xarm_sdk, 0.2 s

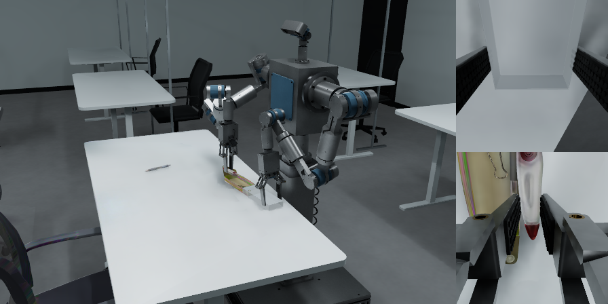R 298 -96 93, 0 0 -100, 97 23 0, 19. L 194 152 20, -4 16 -99, -98 -19 1, 74. Camera 951 1673 861, -32 -88 -34, -94 35 0
right.set_servo_cartesian([297.9, -96.2, 93.3, -179.9, 0.0, 103.4])
right.set_gripper_position(171)
left.set_servo_cartesian([193.9, 151.8, 19.9, 179.6, 9.5, -79.1])
left.set_gripper_position(669)

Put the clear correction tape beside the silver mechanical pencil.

right.set_servo_cartesian([306.1, -99.7, 91.3, -179.8, 0.0, 100.4])
right.set_gripper_position(48)
left.set_servo_cartesian([193.8, 151.7, 20.0, 179.6, 9.5, -79.1])
left.set_gripper_position(590)
